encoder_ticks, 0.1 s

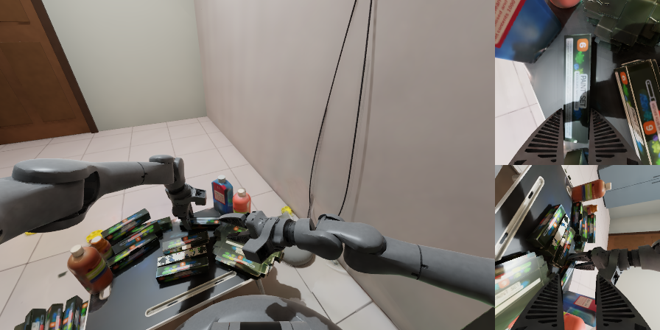R joints -17 -56 -69 -122 -38 -6 19, 485 97 180, 47 75 -47, 27 38 88, 62. L joints -24 34 103 -56 -12 23 -51, 644 281 28, 19 1 -98, -98 -4 -19, 44. Base. Camera 37 27 713, 84 0 -54, 0 -100 0
1853,1406,1260,659,1616,1981,2267,62,1780,2438,3215,1406,1907,2315,1472,44,0,0,2048

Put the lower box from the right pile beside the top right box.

1853,1406,1260,659,1616,1981,2267,63,1775,2445,3215,1390,1907,2319,1470,39,0,0,2048
